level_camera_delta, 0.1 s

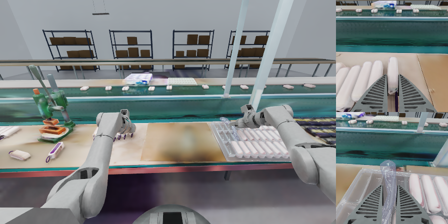R 449 514 796, -8 64 76, 99 0 10, 36. L -252 532 770, -5 64 76, 100 0 7, 27. Base. Camera 571, 0 46 89, 100 0 0

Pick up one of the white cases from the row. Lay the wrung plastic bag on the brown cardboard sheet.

R490477497500500499495 L506482500501503501494 B500500500
